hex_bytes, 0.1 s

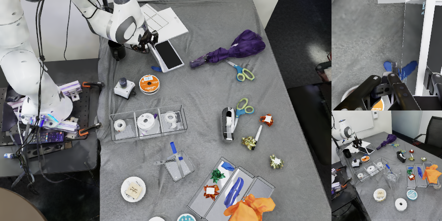R -77 966 828, 24 96 12, 87 -27 42, 37. Camera 1071, 0 89 45, 100 0 0

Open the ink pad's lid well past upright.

8007C38207FC7F78057F3
